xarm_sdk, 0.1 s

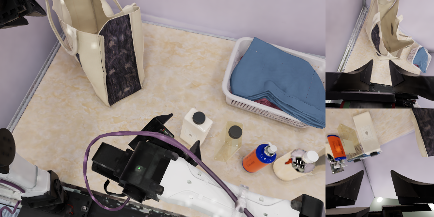R 210 -3 243, 71 -14 -69, 45 84 29, 86. L 366 402 367, 74 2 -67, 36 -86 37, 50. Camera -11 -4 801, 44 9 -89, 24 -97 2
right.set_servo_cartesian([210.5, -2.9, 242.5, 157.0, 41.7, 136.3])
right.set_gripper_position(843)
left.set_servo_cartesian([366.5, 401.9, 367.2, 151.3, -40.0, 42.1])
left.set_gripper_position(490)

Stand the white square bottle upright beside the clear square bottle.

right.set_gripper_position(850)
left.set_servo_cartesian([368.2, 402.1, 366.5, 151.2, -39.9, 42.1])
left.set_gripper_position(493)
